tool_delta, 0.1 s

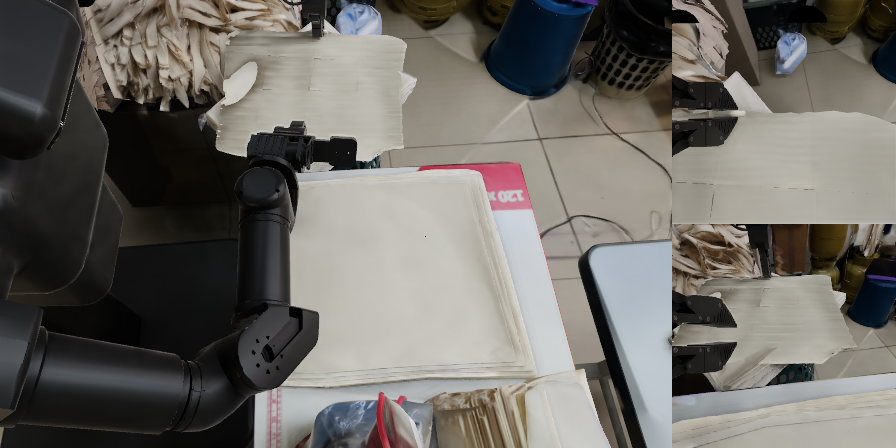R -79 857 624, 5 72 69, -5 69 -72, 20. L -49 955 1045, 3 94 33, -7 34 -94, 9. Camera 886, 0 90 44, 100 0 0

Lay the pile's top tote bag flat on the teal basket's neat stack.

R500500500500500500501 L499501500500500500491
